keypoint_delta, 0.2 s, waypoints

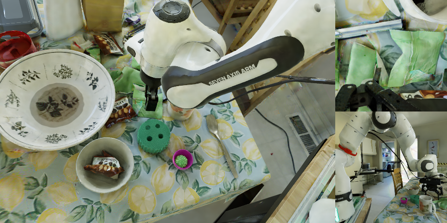R 47 667 397, -7 100 2, 5 3 -100, 83. Camera 720, 15 88 46, 99 -17 0

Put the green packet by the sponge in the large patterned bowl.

R497514503505499508496502498
